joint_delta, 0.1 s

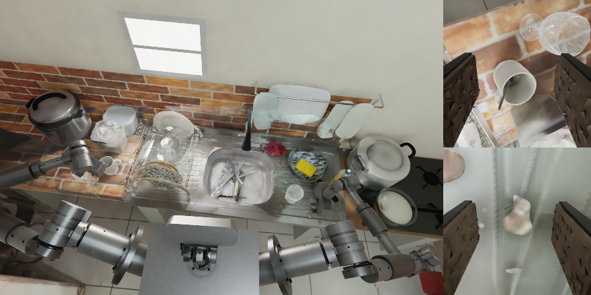R joints 95 -53 -102 -90 60 80 -70, 327 -545 23, -1 -1 -100, 100 -1 -1, 43. L joints 75 32 -71 -132 -62 100 140, 322 546 316, 13 32 -94, 32 88 34, 43. Camera -124 -40 1328, 51 1 -86, 6 -100 3

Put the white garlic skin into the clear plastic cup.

R495499501500499492499499 L500500500500500500500501
